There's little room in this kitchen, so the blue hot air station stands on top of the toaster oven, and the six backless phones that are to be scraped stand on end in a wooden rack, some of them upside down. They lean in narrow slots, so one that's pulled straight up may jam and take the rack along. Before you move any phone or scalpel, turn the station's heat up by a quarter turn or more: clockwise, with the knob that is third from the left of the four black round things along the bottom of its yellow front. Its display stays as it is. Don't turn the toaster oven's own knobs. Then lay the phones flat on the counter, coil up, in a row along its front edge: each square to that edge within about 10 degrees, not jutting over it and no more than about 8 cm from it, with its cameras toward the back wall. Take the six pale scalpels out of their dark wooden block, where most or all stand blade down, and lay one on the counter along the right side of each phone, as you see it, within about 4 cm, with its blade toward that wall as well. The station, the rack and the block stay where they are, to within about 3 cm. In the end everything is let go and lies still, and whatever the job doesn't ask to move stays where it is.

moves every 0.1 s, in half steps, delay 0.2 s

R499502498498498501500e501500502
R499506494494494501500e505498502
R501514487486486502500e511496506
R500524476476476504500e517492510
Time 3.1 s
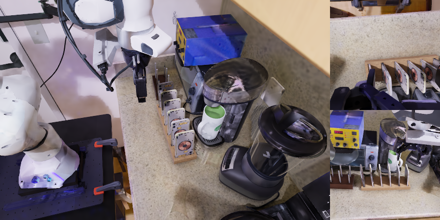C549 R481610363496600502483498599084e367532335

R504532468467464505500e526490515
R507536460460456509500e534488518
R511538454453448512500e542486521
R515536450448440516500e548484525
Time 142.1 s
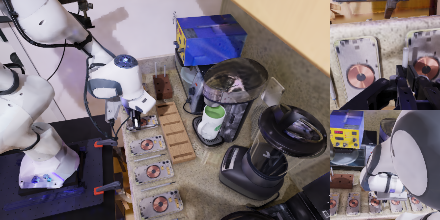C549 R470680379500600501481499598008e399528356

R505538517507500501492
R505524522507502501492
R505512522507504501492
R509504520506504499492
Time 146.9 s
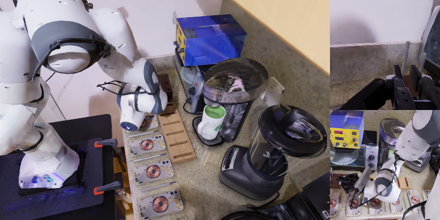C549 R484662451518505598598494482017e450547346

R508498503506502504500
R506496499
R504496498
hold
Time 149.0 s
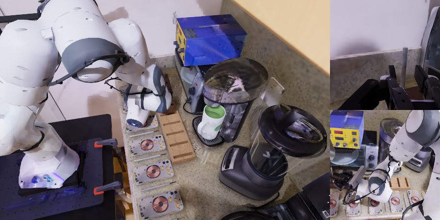C549 R489662461520498598598499480031e457555349

R510508518
R507506512
R507506510
R506506508
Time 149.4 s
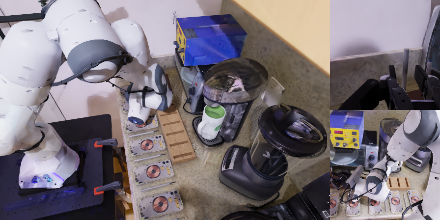C549 R490662464520498598598499480031e458556351

R506506508
R506506508
R505504507
R504502505
hold
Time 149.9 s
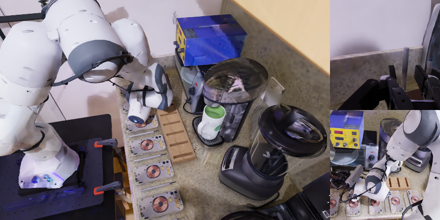C549 R490663464520499598598499480031e458556351

hold
hold
hold
hold
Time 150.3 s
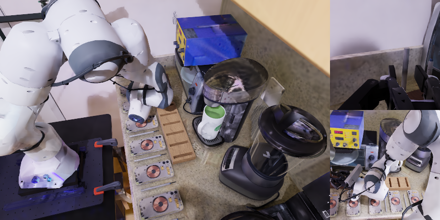C549 R490663465520500598598499480031e459556351

hold
hold
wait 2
R497498499500500500469
R497498499500500500469
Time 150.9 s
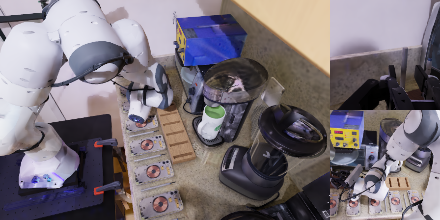C549 R491663465520500598598500480031e459557351

R497498499500500500473
R497498499500500500482
R499498498500500500490
R499498498500500500492
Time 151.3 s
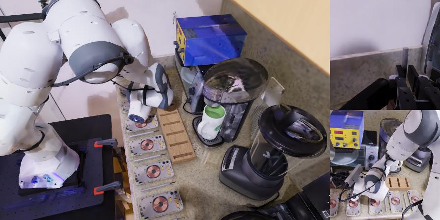C549 R491663465520500598598500480009e459557351

R498490496500500500492
R497484497500500500492
R496472495
R495464493
R495450493
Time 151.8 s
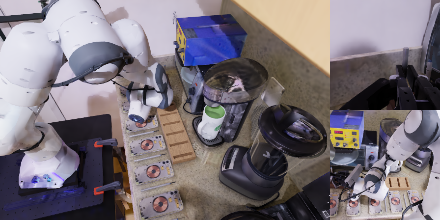C549 R491663465520500598598500480008e458556350

R494442492
R494434492
R493430490
R492440477479498492492
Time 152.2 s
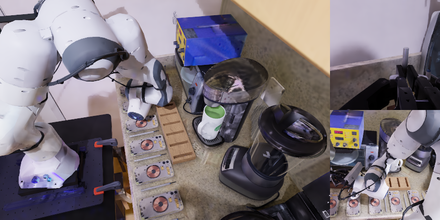C549 R491658465521499598598500479008e457554349

R494454466462496482492
R494466450444492472492
R494470441434486463492
R490478432428478459492
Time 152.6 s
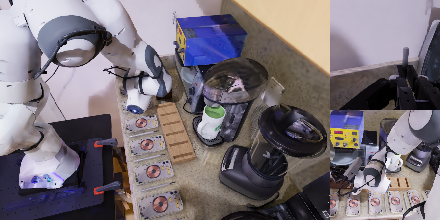C549 R491652463520508598598493481008e446544350

R484484428426472456492
R481494425428464455492
R476502423431460456492
R471512419435454456492
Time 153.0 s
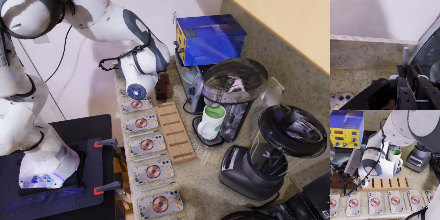C549 R491651455514539591595469499008e428534352

R467520418438450457492
R460528417439444459492
R455532417439440459492
R450536415441434460492
